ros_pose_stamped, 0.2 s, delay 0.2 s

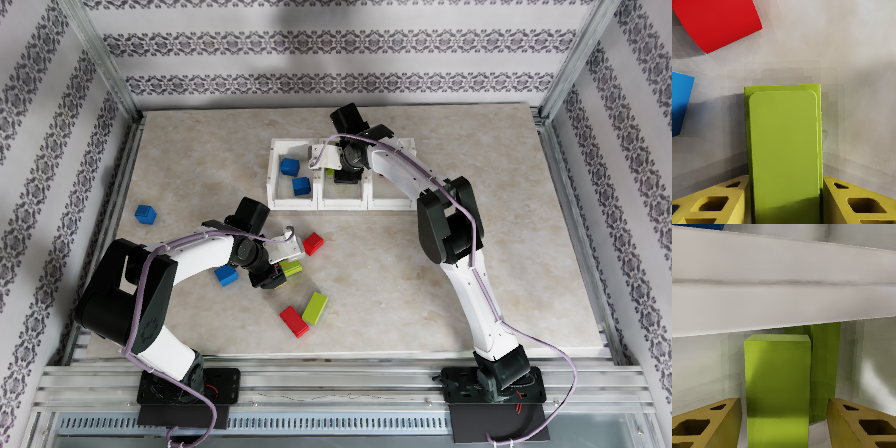R 517 -6 53, 42 24 -87, 91 -4 42, 41. L 252 144 16, 12 -35 -93, -92 -38 2, 31. Camera -163 -1 960, 49 1 -87, 0 -100 -1
right_pose: {position: {x: 0.5174, y: -0.0062, z: 0.0531}, orientation: {x: 0.678, y: 0.691, z: 0.241, w: 0.066}}
right_gripper: {position: 0.0409}
left_pose: {position: {x: 0.2517, y: 0.1437, z: 0.0159}, orientation: {x: 0.817, y: -0.544, z: 0.151, w: 0.114}}
left_gripper: {position: 0.0313}

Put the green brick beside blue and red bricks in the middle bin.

right_pose: {position: {x: 0.4631, y: -0.0172, z: 0.1143}, orientation: {x: 0.641, y: 0.718, z: 0.261, w: 0.076}}
right_gripper: {position: 0.0405}
left_pose: {position: {x: 0.2535, y: 0.1398, z: 0.0203}, orientation: {x: 0.812, y: -0.549, z: 0.163, w: 0.117}}
left_gripper: {position: 0.0000}
